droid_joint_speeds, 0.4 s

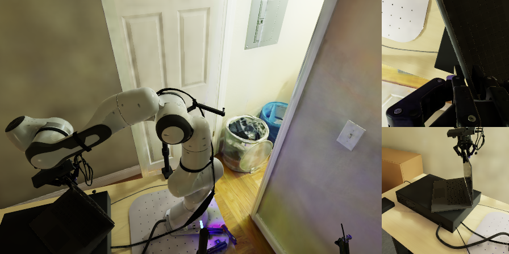R joints 104 3 66 -107 -5 98 67, 111 505 221, 0 -18 -98, -26 95 -17, 15. Camera -550 181 1000, 73 -21 -65, -27 -96 0

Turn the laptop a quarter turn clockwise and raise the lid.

[0.05, -0.30, -0.09, -0.14, 0.34, 0.01, 0.27, 1.00]
